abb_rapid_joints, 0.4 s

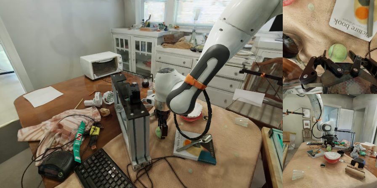R joints 2 37 1 -119 -2 155 -30, 570 43 29, -1 1 -100, -57 82 1, 82. Camera 381 537 573, 46 -73 -51, -85 -53 -1
MoveAbsJ [2.5,37.0,1.1,-119.3,-1.9,155.2,-29.9], vmax, fine, tool0;
g_MoveTo 82.1;

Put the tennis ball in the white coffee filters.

MoveAbsJ [3.9,36.8,-0.1,-119.7,-2.1,155.7,-28.9], vmax, fine, tool0;
g_MoveTo 22.9;
